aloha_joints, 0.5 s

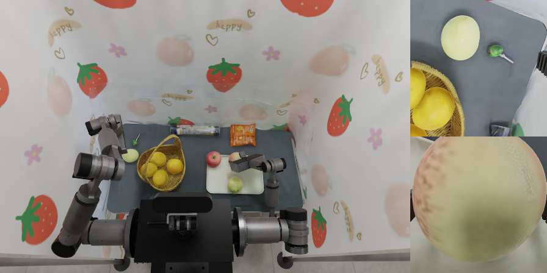R joints 114 -80 -91 -109 26 103 -8, 409 -252 37, 45 26 -85, 36 -93 -9, 74. L joints 130 -118 -63 -93 -38 -49 101, 428 327 226, 19 18 -96, 95 23 23, 92. Camera -94 -43 1296, 46 -3 -89, -2 -100 2
[2.273, -2.067, -1.093, -1.627, -0.668, -0.861, 1.756, 0.99, 1.997, -1.392, -1.584, -1.906, 0.458, 1.804, -0.141, 0.80]

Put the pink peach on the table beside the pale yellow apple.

[2.269, -2.068, -1.037, -1.532, -0.651, -1.026, 1.613, 1.00, 2.050, -1.397, -1.563, -1.952, 0.469, 1.905, -0.123, 0.75]
